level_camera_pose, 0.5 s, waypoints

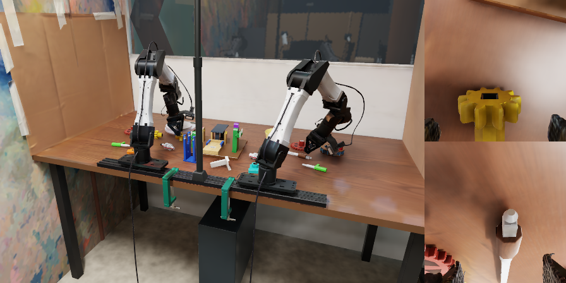R 427 522 1264, -35 89 30, -64 1 -77, 47. L -163 522 1483, 24 97 -3, -8 -1 -100, 72. Camera 575, 0 36 93, 100 0 0
R607630566465589530436501423047 L459630621524597497492499400072

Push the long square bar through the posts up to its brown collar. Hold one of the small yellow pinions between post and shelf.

R601639567461588527436495424047 L461636621524597496492497400071
